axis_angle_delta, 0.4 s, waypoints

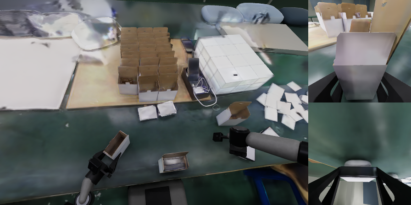R 322 -365 31, -25 -46 -85, 88 -47 -1, 70. L 361 242 56, 77 -63 -12, -63 -77 1, 51. Camera 246 141 694, 48 -14 -87, -11 -99 10

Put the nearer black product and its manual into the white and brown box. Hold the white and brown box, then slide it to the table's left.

right position: 0.0 0.0 3.1; rotation: -0.35 -0.18 0.92 1.6; gripper: 6.0
left position: 1.7 -1.1 2.9; rotation: 0.13 -0.99 0.01 0.8; gripper: 4.8
